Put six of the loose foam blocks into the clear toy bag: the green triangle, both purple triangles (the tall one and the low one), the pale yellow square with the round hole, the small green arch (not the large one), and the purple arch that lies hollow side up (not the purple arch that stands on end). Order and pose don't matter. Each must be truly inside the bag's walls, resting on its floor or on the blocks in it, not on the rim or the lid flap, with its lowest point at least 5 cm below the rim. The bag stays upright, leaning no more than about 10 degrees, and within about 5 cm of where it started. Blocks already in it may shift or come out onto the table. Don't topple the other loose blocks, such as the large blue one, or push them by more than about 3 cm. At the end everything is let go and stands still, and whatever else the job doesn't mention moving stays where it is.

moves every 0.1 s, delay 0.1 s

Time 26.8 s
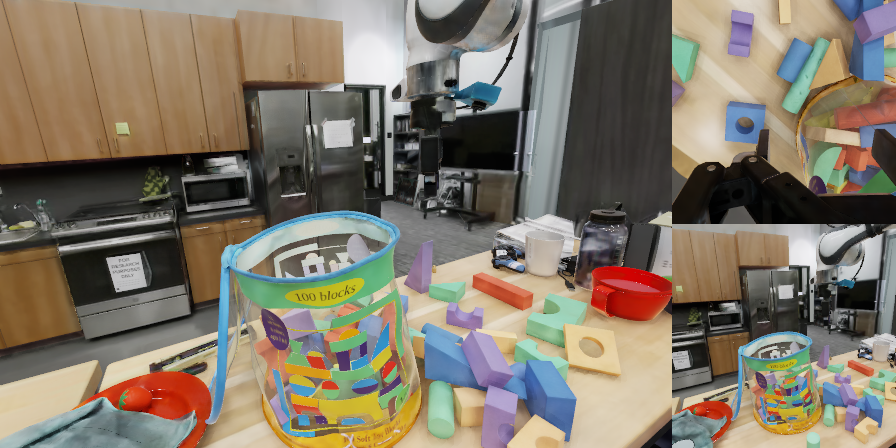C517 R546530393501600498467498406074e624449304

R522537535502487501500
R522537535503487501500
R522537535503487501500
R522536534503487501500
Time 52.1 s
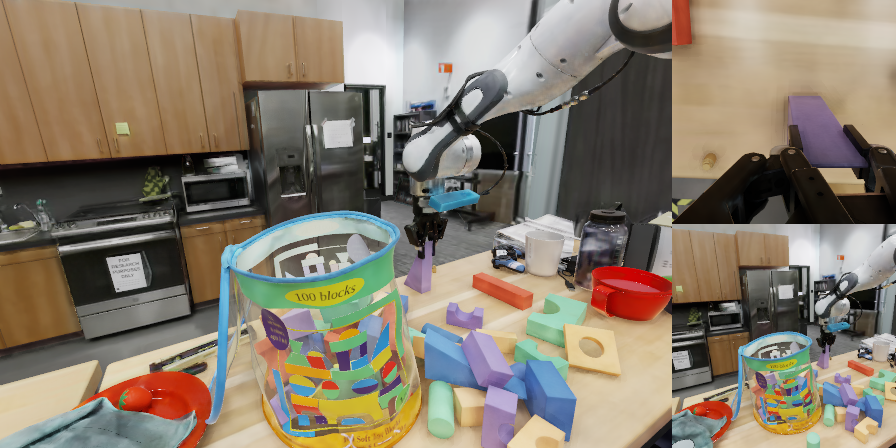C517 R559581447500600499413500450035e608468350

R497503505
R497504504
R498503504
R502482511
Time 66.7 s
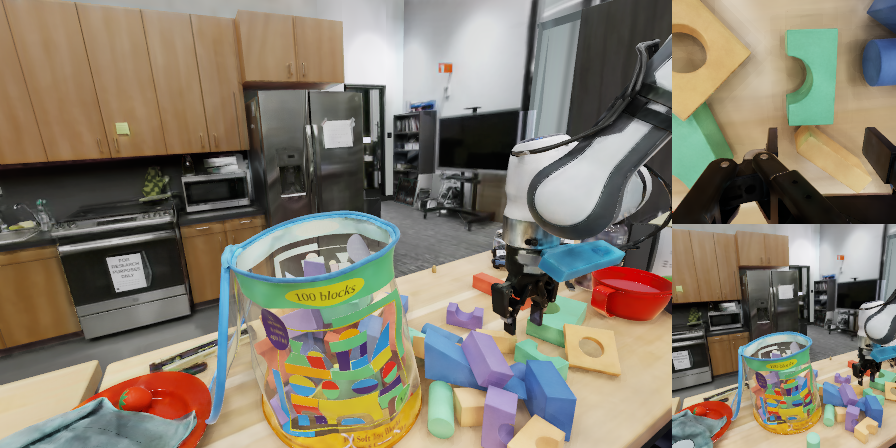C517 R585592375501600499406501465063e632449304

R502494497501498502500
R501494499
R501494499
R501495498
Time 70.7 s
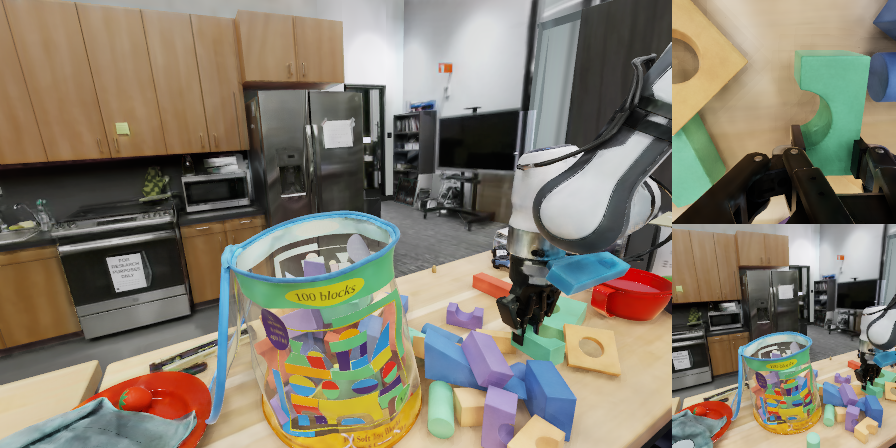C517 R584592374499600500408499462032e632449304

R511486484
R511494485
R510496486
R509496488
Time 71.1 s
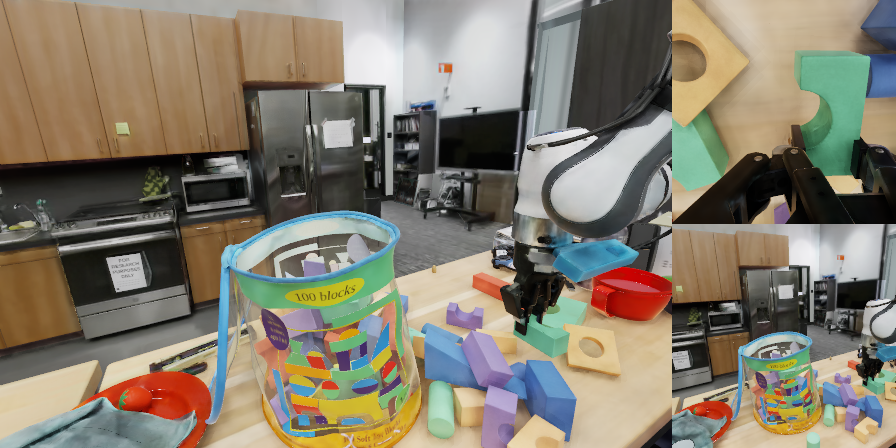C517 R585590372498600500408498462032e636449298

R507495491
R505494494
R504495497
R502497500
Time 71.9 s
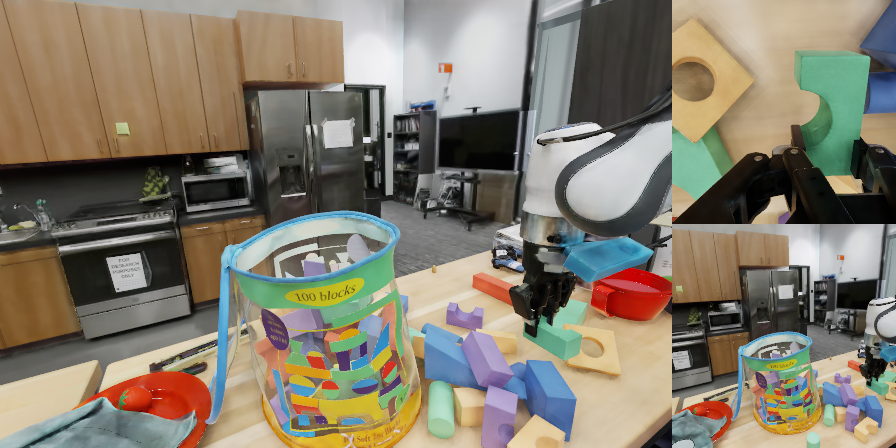C517 R587588369500600500407500462032e639450293

R500502502
R499502502
R499502502
R499502502
R499502502
R499501502
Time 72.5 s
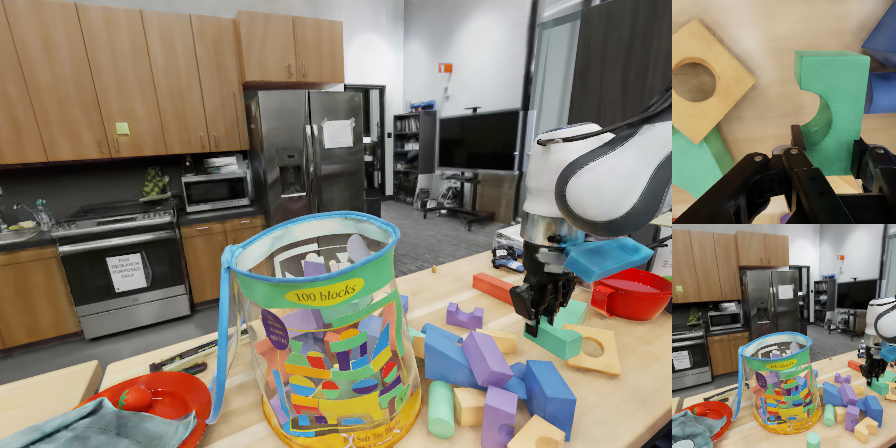C517 R588589369500600500407500463032e638450294

R498501502
R498500503
R498500502
R499500502
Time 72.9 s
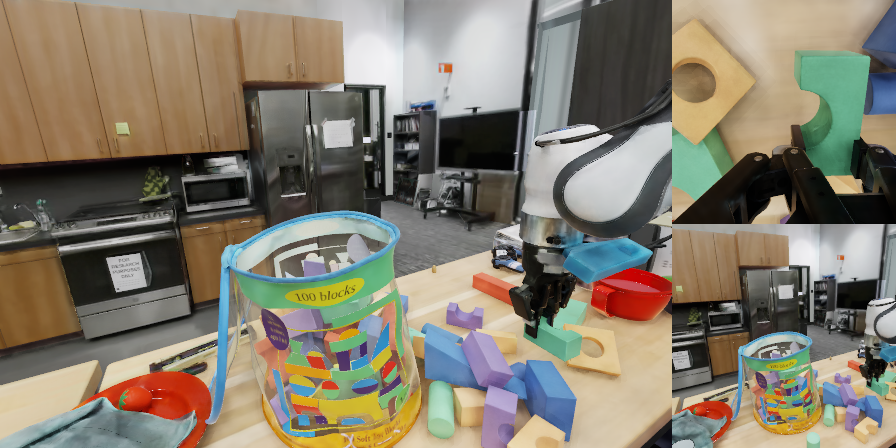C517 R587589369500600500407500463032e638450294

hold
hold
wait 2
R498482499499492501490
R495464499499483501490
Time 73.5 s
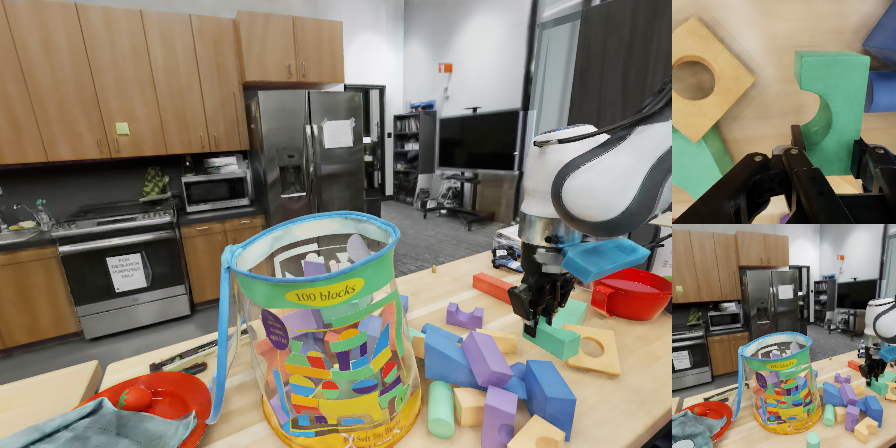C517 R587589370500600500407500462032e638450294

R488449496498477501490
R481439492497474501490
R475438488497472502490
R472440485496471502490
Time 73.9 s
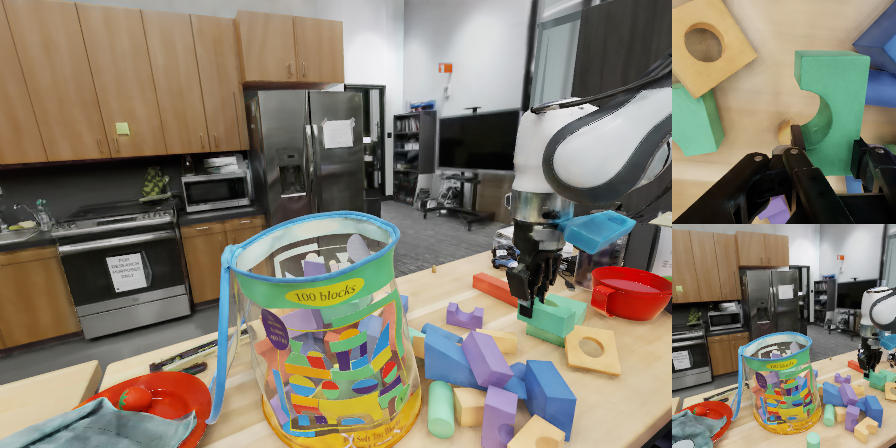C517 R583577371501600498417500444032e642451290

R469444484496471501490
R468446484495471501490
R466448484495471501490
R465449484494471501490
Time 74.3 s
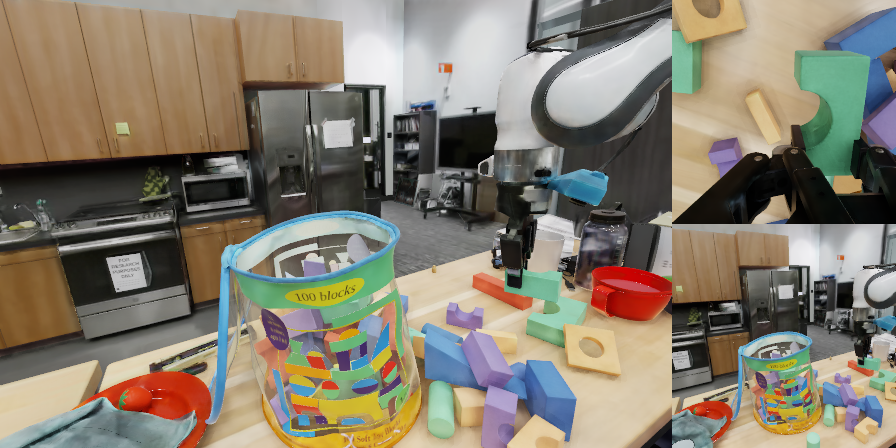C517 R573560368502600497440498420032e647452287

R464450484494472501490
R463450485493472501490
R461452485493472501490
R459453486492471500490
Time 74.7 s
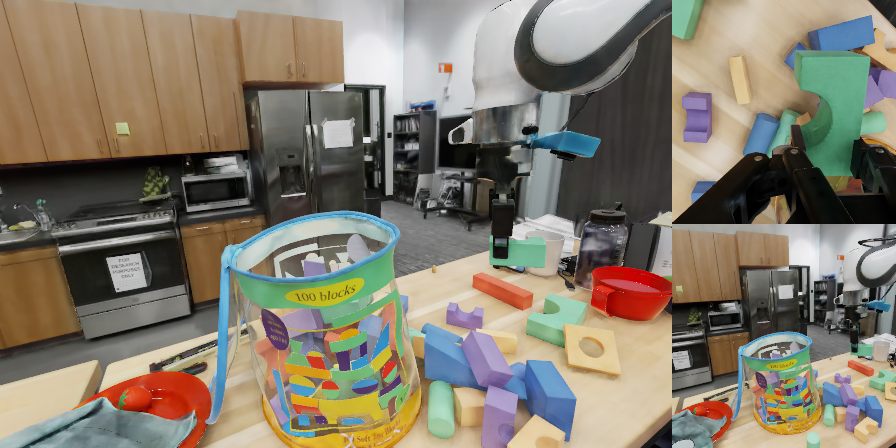C517 R564547365503600496461497408032e648452289

R457456485492471500490
R454457485492471500490
R451461484492471500490
R448463483492471500490
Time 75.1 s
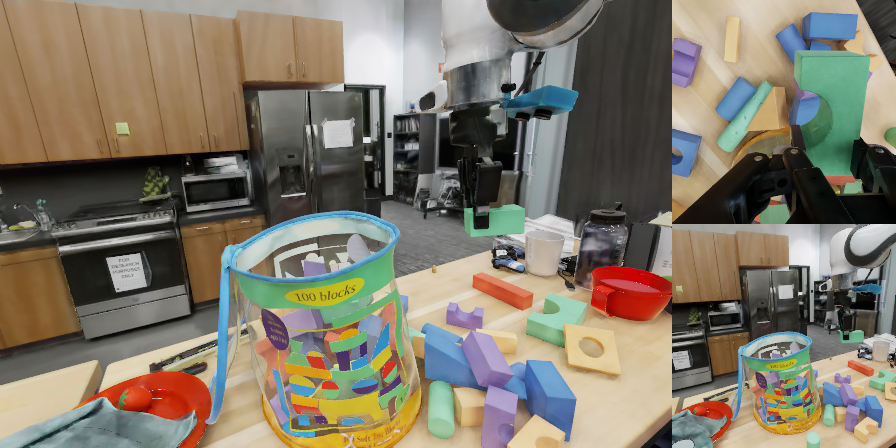C517 R553533363505600494489495401032e644450294

R447470483492473500490
R447475483492474499490
R456483485493479499490
R455487485493479499490
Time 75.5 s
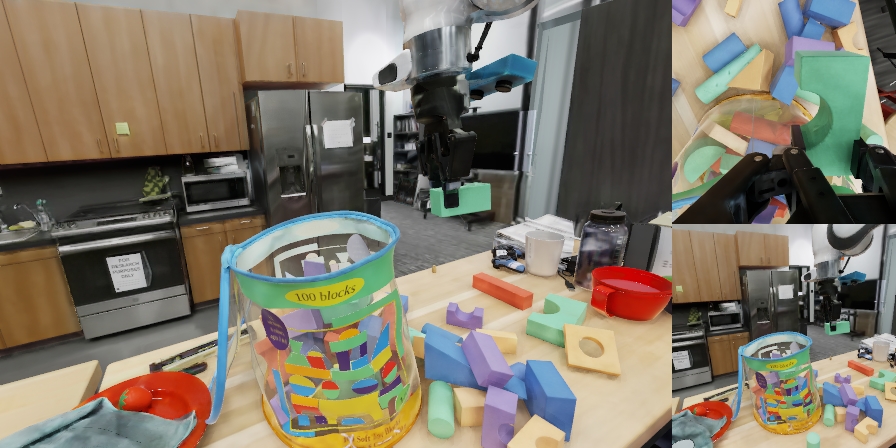C517 R538524359507599493518492402032e635449301

R454490484493479499490
R459491484493481500490
R456494483493480500490
R454497483493479500490
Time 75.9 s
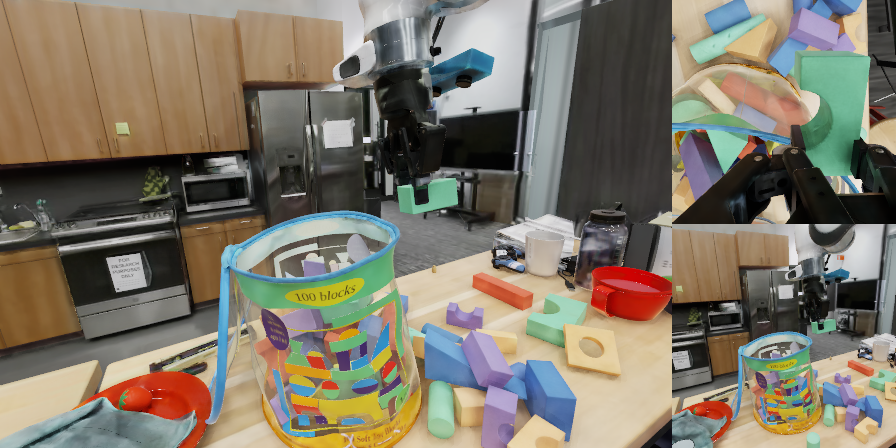C517 R528523357509599492534489406032e627449306

R460498484494481499490
R457502483494481499490
R455506483494479499490
R461505485494481499490
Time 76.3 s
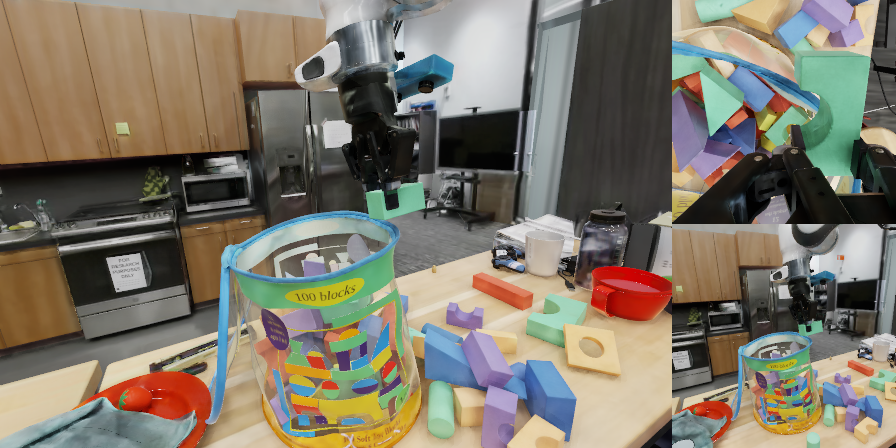C517 R516524354511599491551487415032e617451310

R461511486494480499490
R461515486495479499490
R466514488495481499490
R467521488496480499490
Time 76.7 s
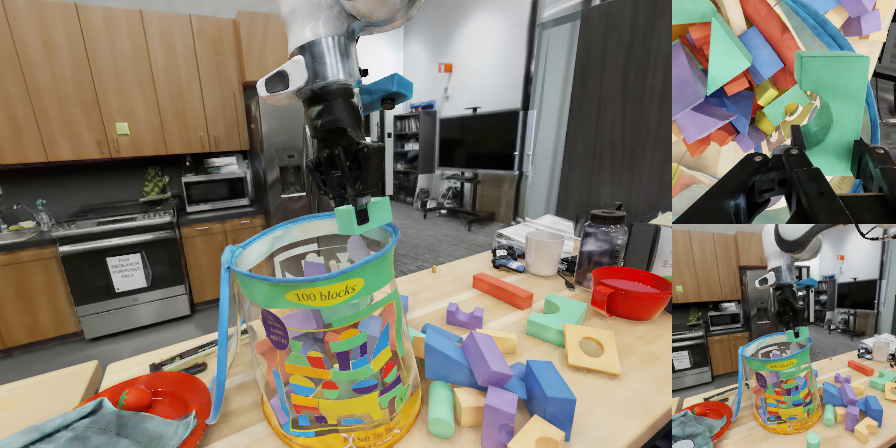C517 R505529351513599490566484427032e608454314

R469526490496479499490
R474524492497481500490
R477530494498484500490
R479535495499487501490
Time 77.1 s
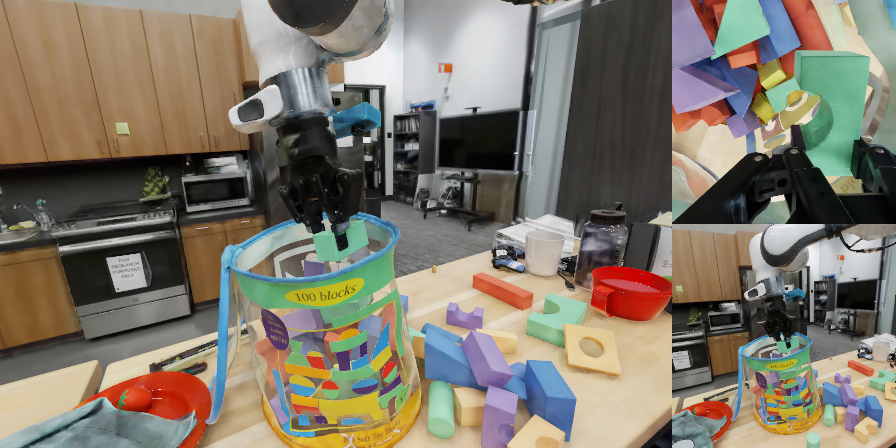C517 R498537348516598489578480440032e600457317

R481540495499488501490
R485532495500491501490
R490535495500494501490
R494537495500496501490
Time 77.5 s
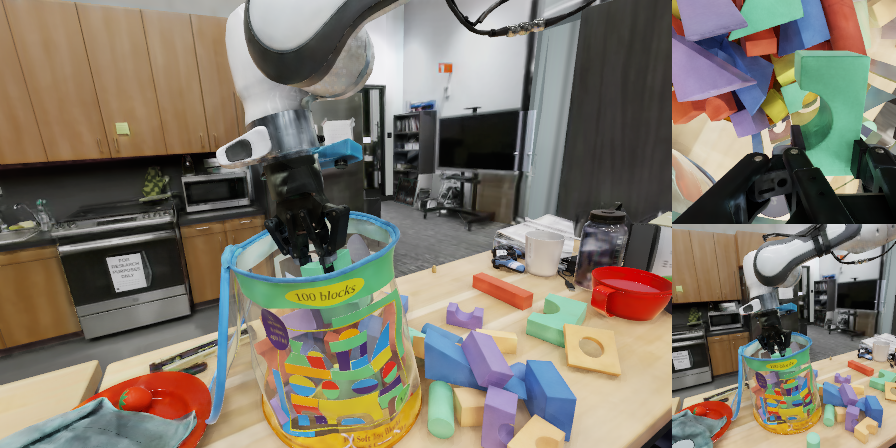C517 R493548348517598489583480448032e594460319

R497542495
R500543495
R501543495
R501539495
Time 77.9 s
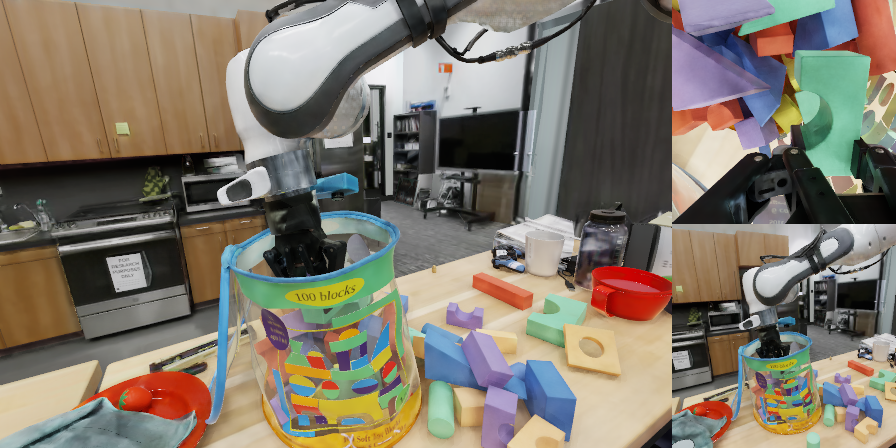C517 R492561348517598489584480449032e591463320

R501535495
R501527495
R501520495
R500513495
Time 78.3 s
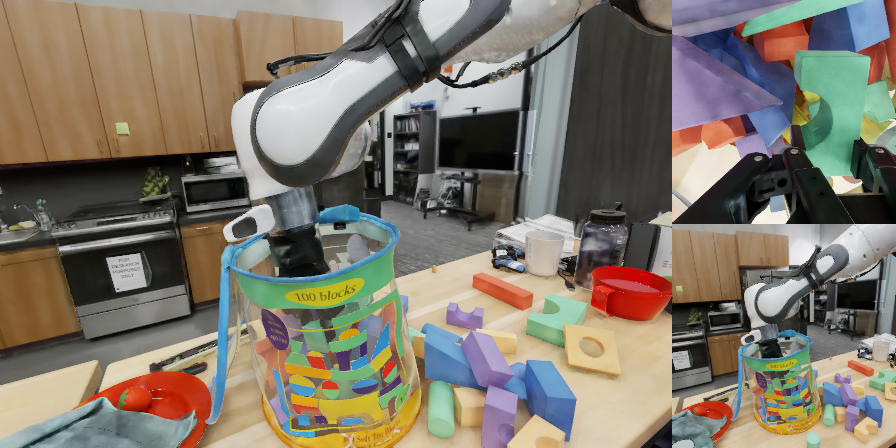C517 R492572348518598489584479450032e588465322

R500507496
R500503496501499501520
R500501496501499501520
R501500496501499501520
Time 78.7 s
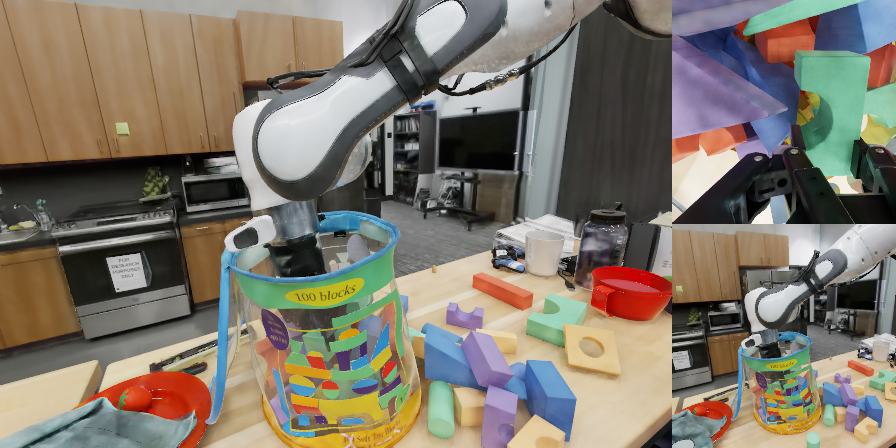C517 R492574348518598489584479450036e587465322

R501500496501499501513
R501500496
R501500496
R502499496
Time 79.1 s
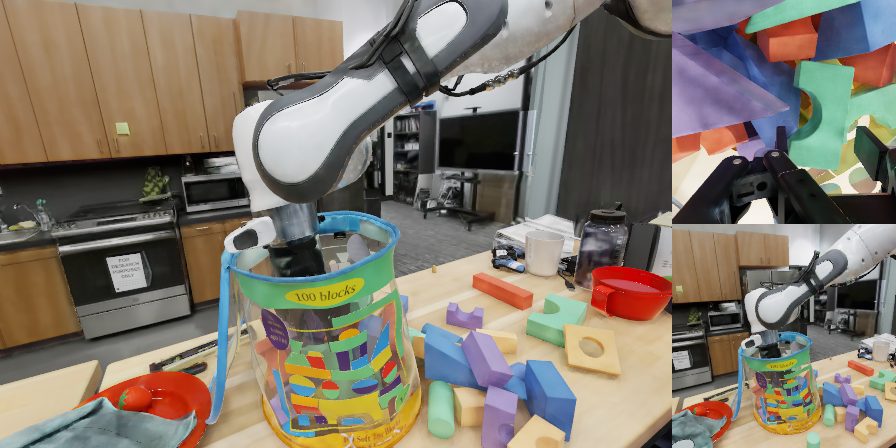C517 R492575348517598490584480450052e587465322

R502498498
R503497500
R503496501
R502496501
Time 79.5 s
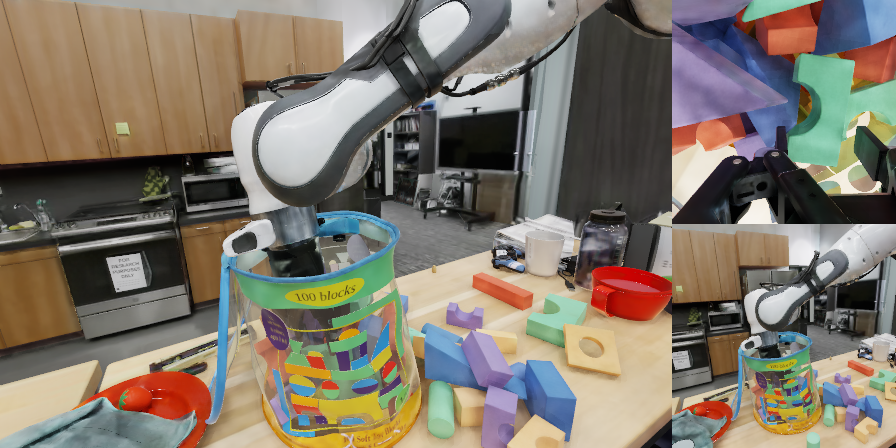C517 R492575347517598490585480451052e588465321

R502498501
R501475501
R501453500
R501431500500500501500
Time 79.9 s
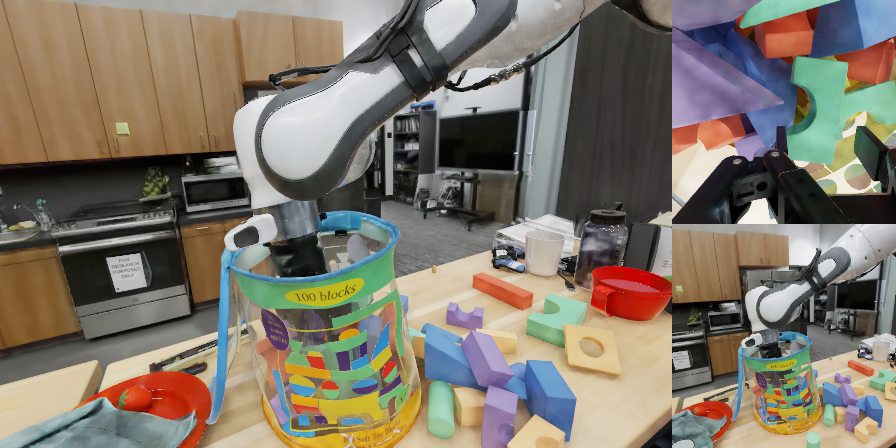C517 R492572347516598491585481450052e589464321

R500418499500500501500
R500414498500500502510
R500416497500500503510
R504420497500500503508
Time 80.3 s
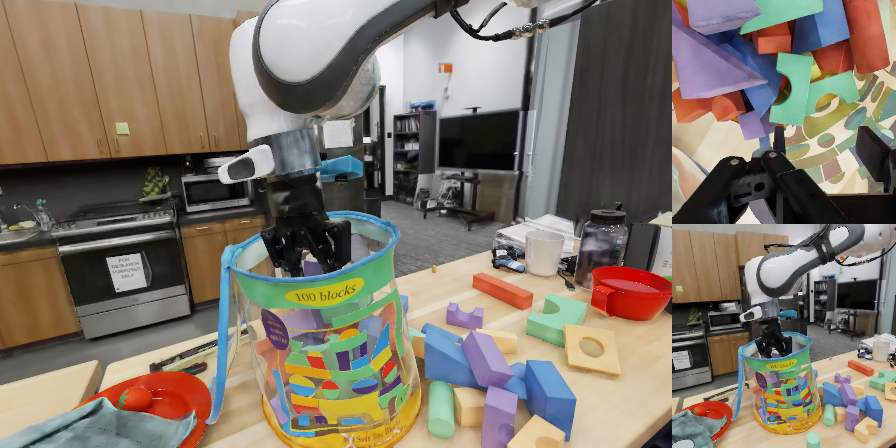C517 R492549348513599493585485450059e596459317

R508422496500500503500
R520428495500500502500
R532432495500500503500
R546440495500500503500
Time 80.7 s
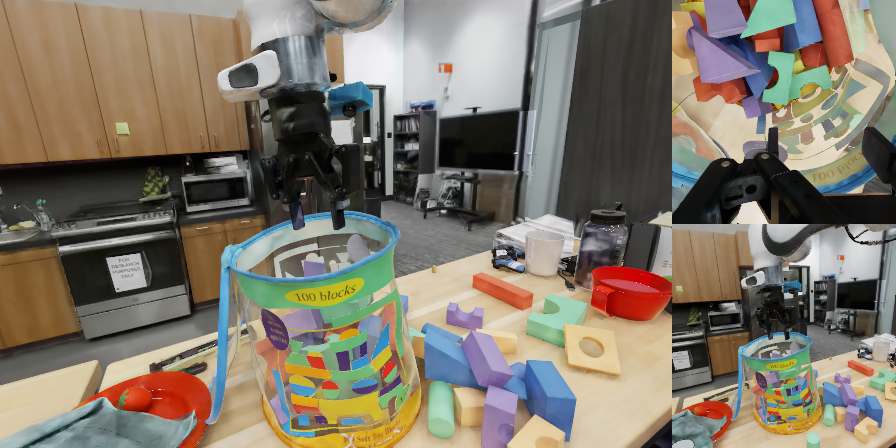C517 R496526347508600497586491450063e605455313

R557447495500500503500
R565453493499500503500
R569457491499499503500
R562464490499499503500
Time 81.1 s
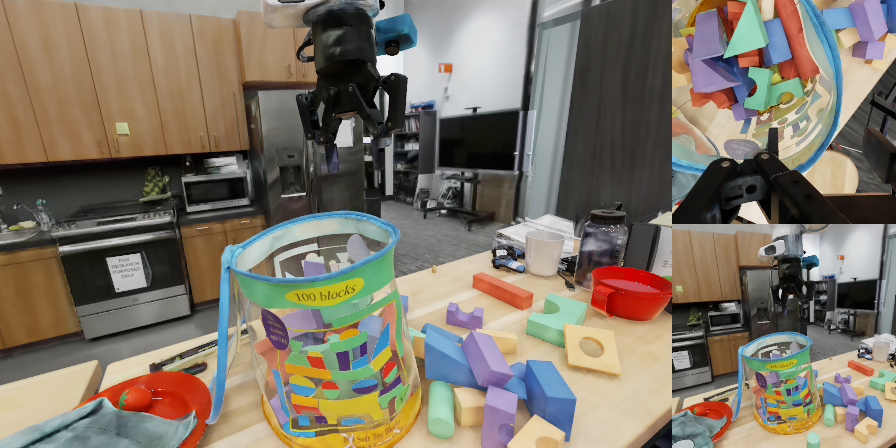C517 R510509348505600500586496449063e619450307

R553470490498499503500
R545476490498499503500
R540479491498499502500
R527487493497499501500
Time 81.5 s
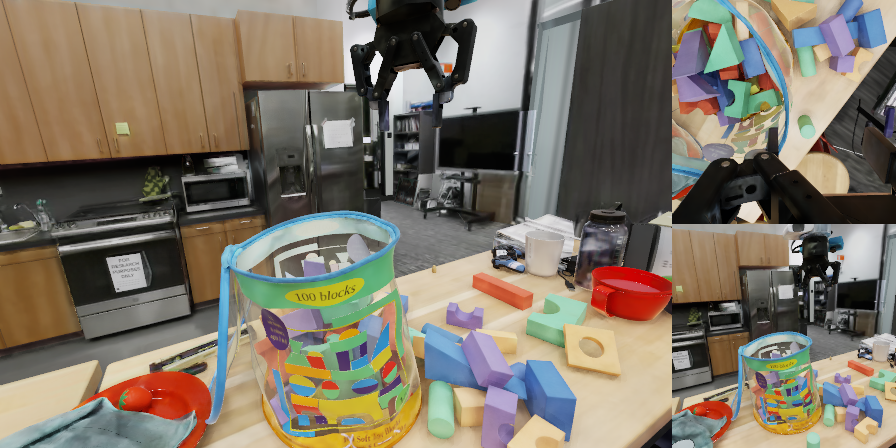C517 R526498347501600502586500449063e634449300

R515494493497499500500
R505499494497499500500
R499502495496499499500
R497502495496499499500
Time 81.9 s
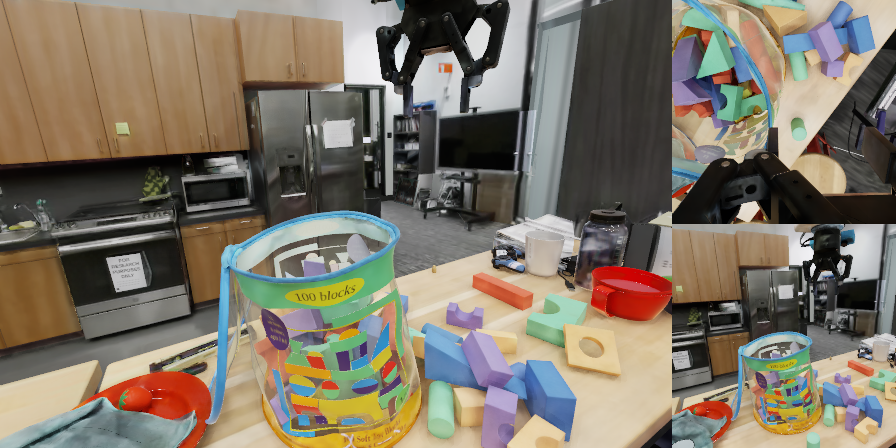C517 R532495346500600503586502449063e640449297

R496500496496499500500
R497499497497499499500
R497499498
R497499499
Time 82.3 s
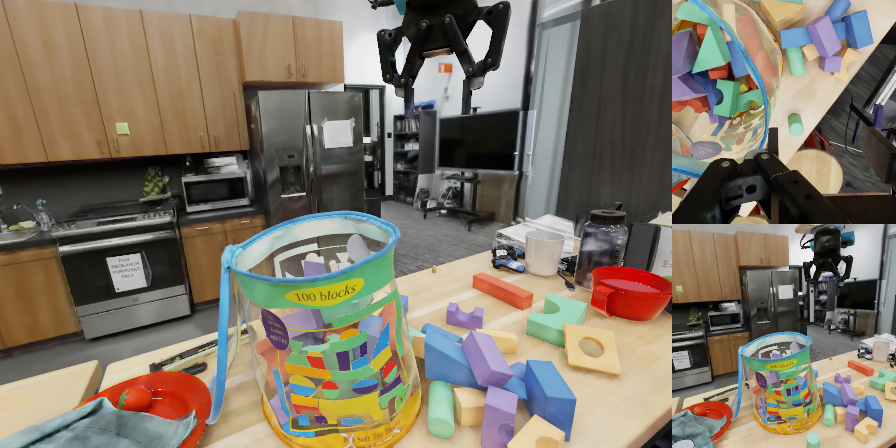C517 R532496345499600500586501449063e640449297

R496498500
R496497501
R498497501
R499498501
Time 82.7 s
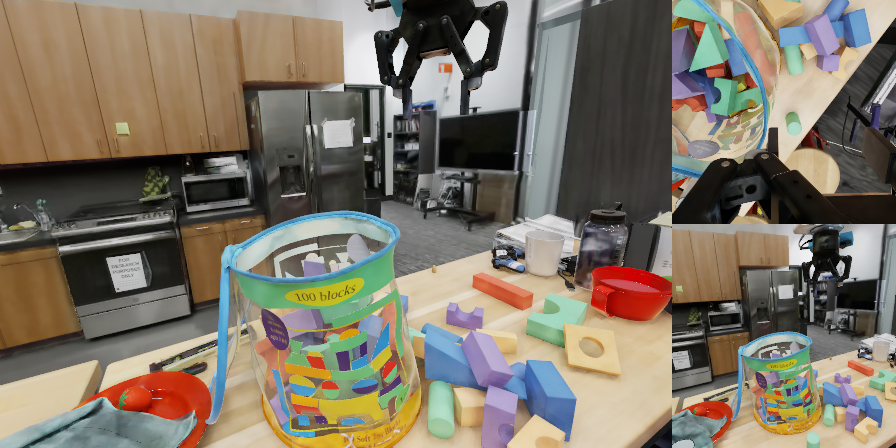C517 R532496345500600499586499450063e639449298

hold
hold
hold
hold
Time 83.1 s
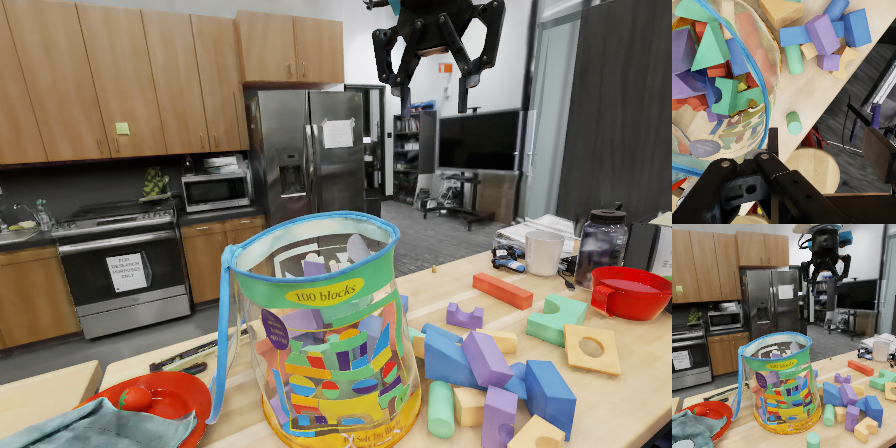C517 R531495345501600499586499450063e638449298

R500505504500502501500e501500500
R498517517500509501500e497500502
R496536535500518501500e491499505
R494560557500530501500e484499510
R498583575500540501500e478499515
R508601587500549501500e475499521
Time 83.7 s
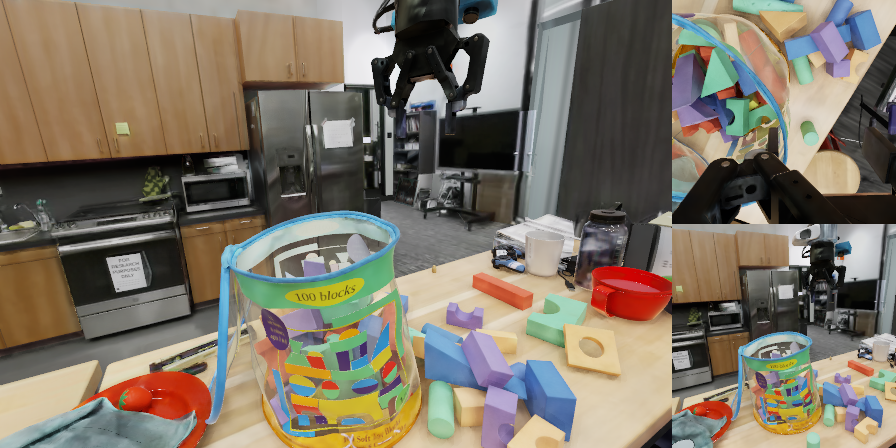C517 R531504356500600499576499436063e635449300

R509578564500537501500e482500516
R520584564500541500500e483501518
R531589564502547501500e485502520
R547603569502555501500e486503524
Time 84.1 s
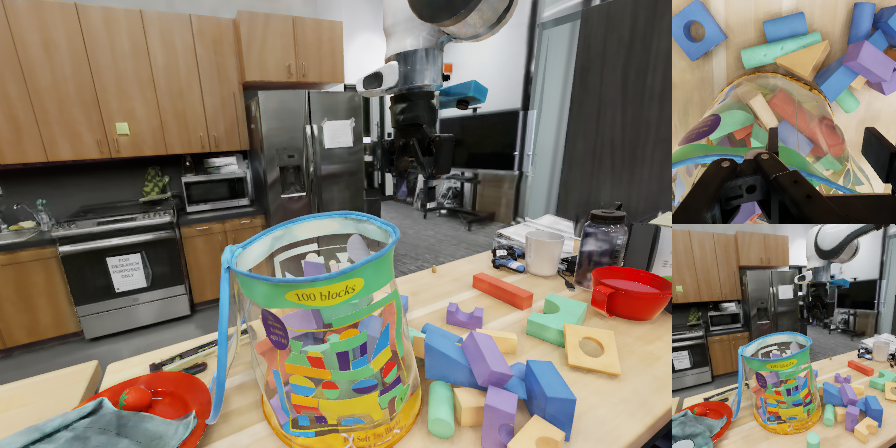C517 R535530379501600497544497410063e627449306

R541580550502541501500e491502518
R550583544502541500500e491503520
R553580537503543500500e492504521
R561582533503546500500e494504522
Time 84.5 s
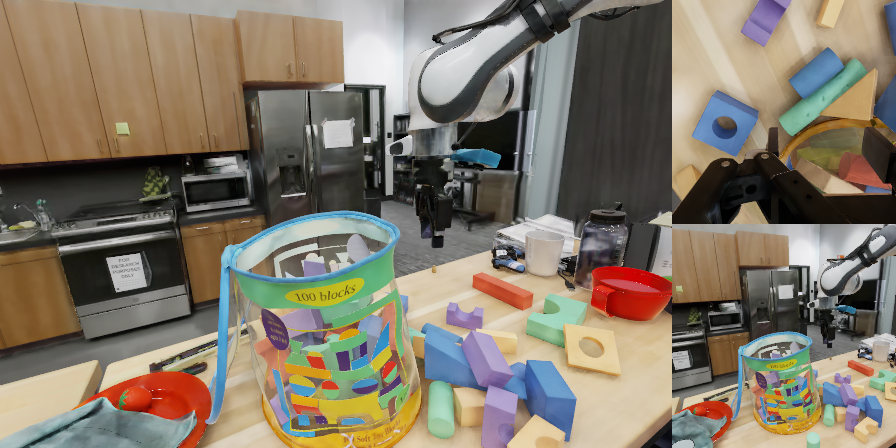C517 R549556398500600497499497400063e623450314

R564579526503543499500e495505522
R556565517502535499500e497504519
R538544507503525499500e499503511
R518523500503515500500e501501503
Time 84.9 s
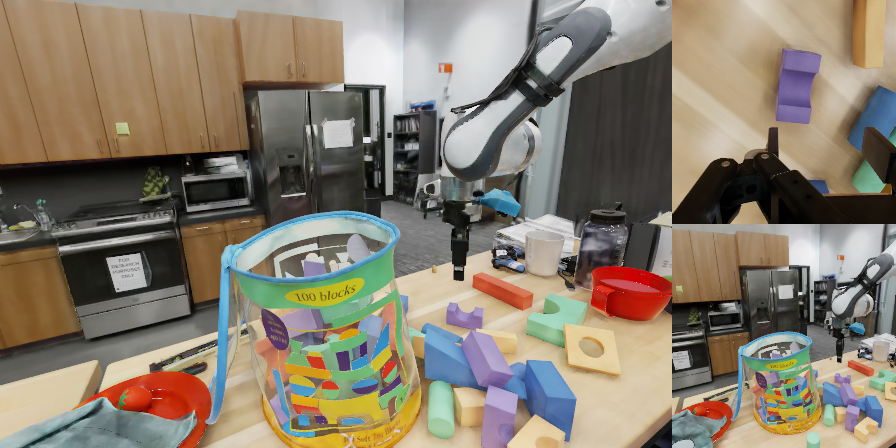C517 R569581407500600497457497410063e620452322

R505508496503508500500
R500501495503504501500
R499499495503502501500
R499499495503502500500
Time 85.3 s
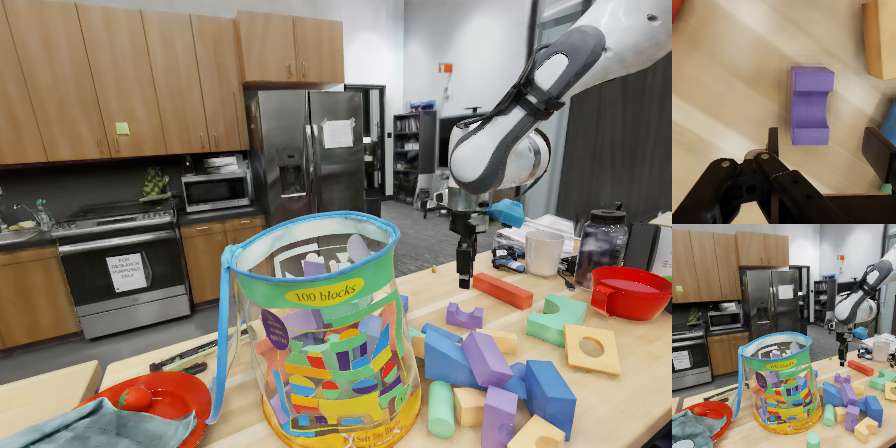C517 R570583408500600497452498412063e620453324

R499499495503502500500
R500499494
R501498494
R502497496
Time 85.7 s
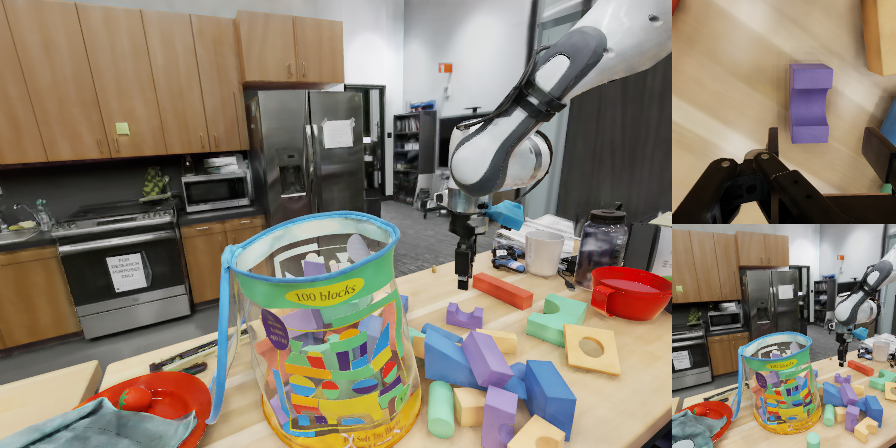C517 R569583407500600499451499413063e620452323

R502497498
R502498500
R502499501
R501501502
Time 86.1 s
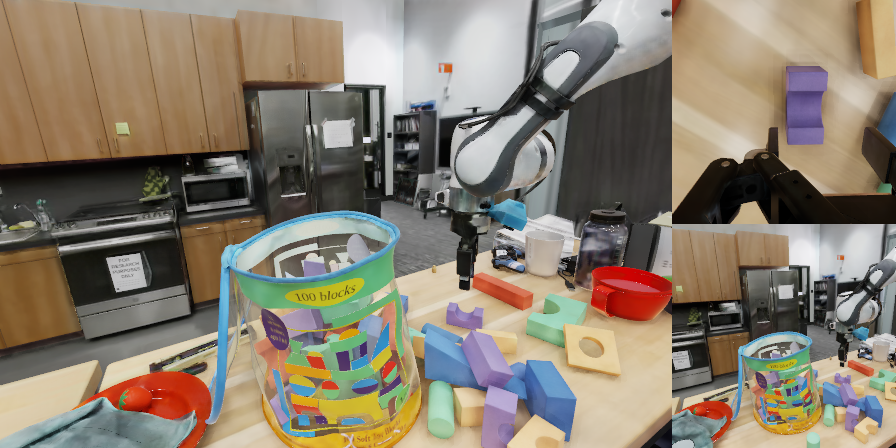C517 R570582406500600500451500413063e621452322

R501502502
R500502501
R499502501
R499502501
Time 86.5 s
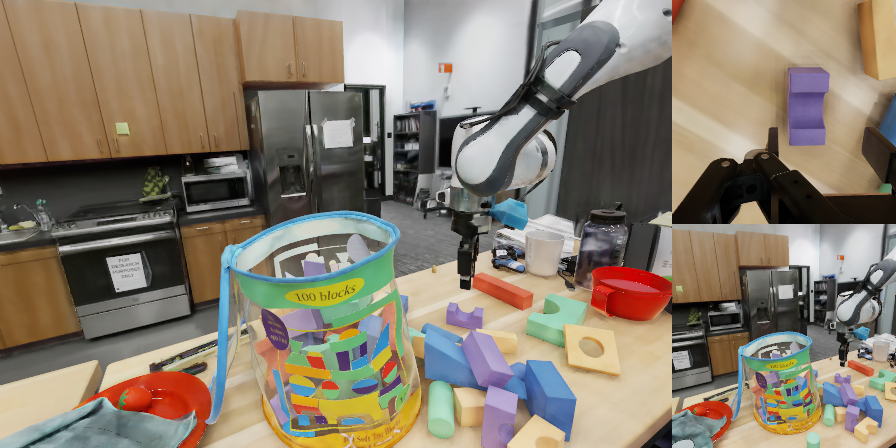C517 R570582406500600500451500413063e621452322

R499502501
R499502501
R500502501
R500517501
R500531501
R499533501
R499540501
R498543502
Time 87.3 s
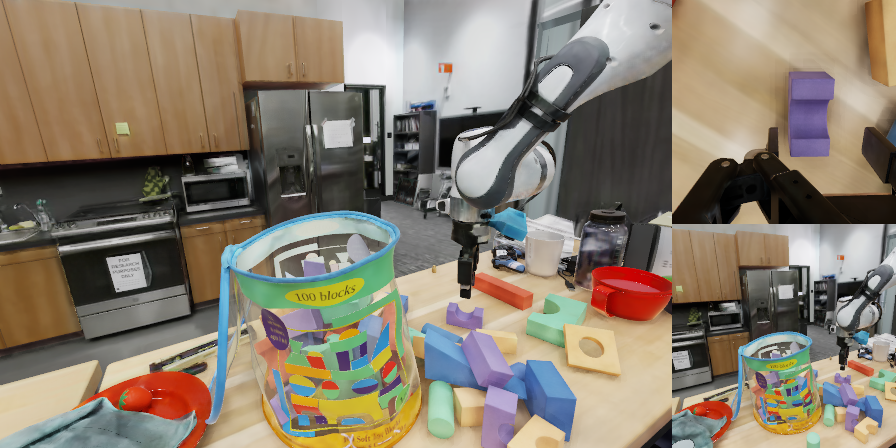C517 R570589406500600500451501413063e619453325

R498544502
R498544501
R497536501
R496528501
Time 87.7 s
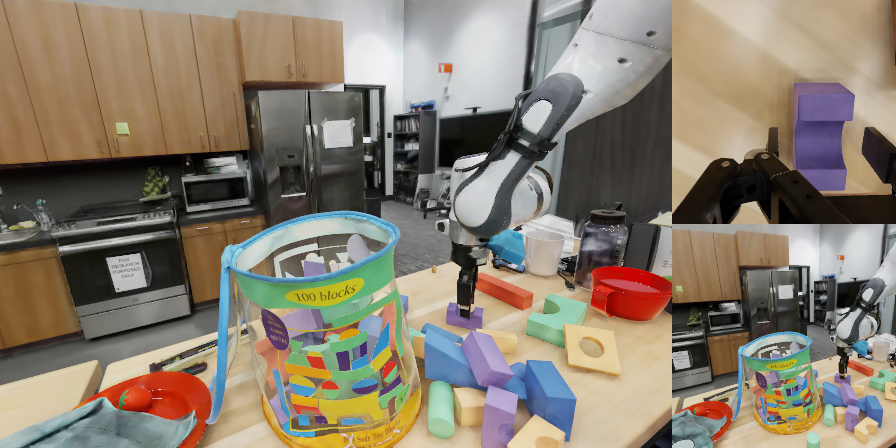C517 R571601406501600501451501413063e614457332

R495516501499500502460
R495507501499500502460
R494501501499500502460
R494499502499500502460
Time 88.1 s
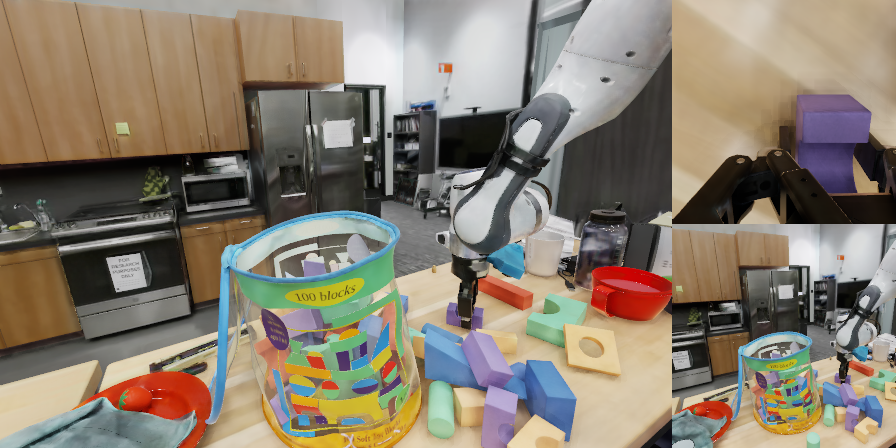C517 R572607406502600501451502413039e611459335

R494499502499500502462
R494499501499500502469
R495499501499499502469
R496500501499499502469
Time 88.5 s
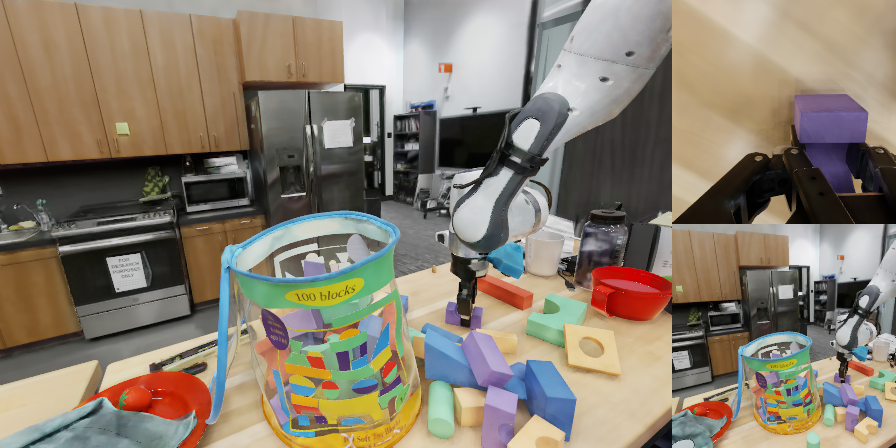C517 R570606406501600501450501413032e611459335

hold
hold
R502502500
R502501500
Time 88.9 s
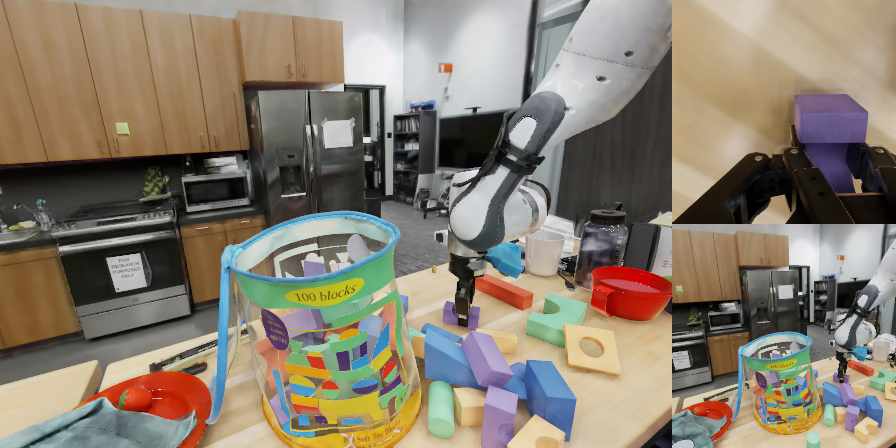C517 R570606406499600500451500413032e611459335

R498478498
R494455495
R493446492
R495443490
